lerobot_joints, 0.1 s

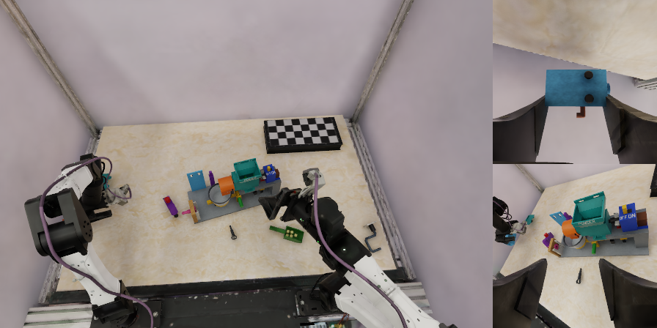R joints 30 37 30 -4 -1 30, 247 -142 251, 84 51 -19, 36 -78 -51, 74. L joints 16 112 79 -57 -25 80, 309 501 79, -13 40 -91, -91 -42 -6, 76. Camera -131 -43 983, 56 -3 -83, -6 -100 0
{"right_j1.pos": 29.9, "right_j2.pos": 36.6, "right_j3.pos": 30.4, "right_j4.pos": -3.9, "right_j5.pos": -0.7, "right_j6.pos": 29.9, "right_grip.pos": 82, "left_j1.pos": 16.0, "left_j2.pos": 111.5, "left_j3.pos": 78.8, "left_j4.pos": -57.1, "left_j5.pos": -24.8, "left_j6.pos": 79.9, "left_grip.pos": 84}

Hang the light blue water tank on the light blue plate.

{"right_j1.pos": 37.5, "right_j2.pos": 42.1, "right_j3.pos": 29.0, "right_j4.pos": 5.7, "right_j5.pos": 2.9, "right_j6.pos": 35.7, "right_grip.pos": 82, "left_j1.pos": 16.4, "left_j2.pos": 105.9, "left_j3.pos": 81.0, "left_j4.pos": -59.9, "left_j5.pos": -18.7, "left_j6.pos": 73.9, "left_grip.pos": 38}
